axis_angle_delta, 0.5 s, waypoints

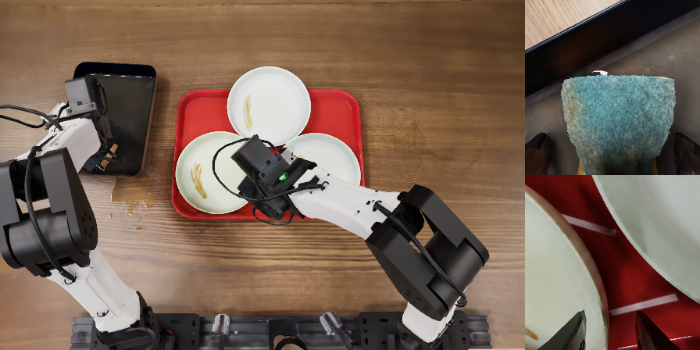R 268 45 25, 19 28 -94, -55 -76 -33, 31. L 383 401 19, 22 40 -89, 86 -51 -1, 75. Camera 24 26 907, 31 0 -95, -1 -100 -1

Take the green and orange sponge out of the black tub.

right position: -0.1 0.1 0.0; rotation: 0.18 -0.17 0.97 0.2; gripper: 3.0
left position: 0.2 0.0 0.2; rotation: -0.65 0.63 -0.43 0.2
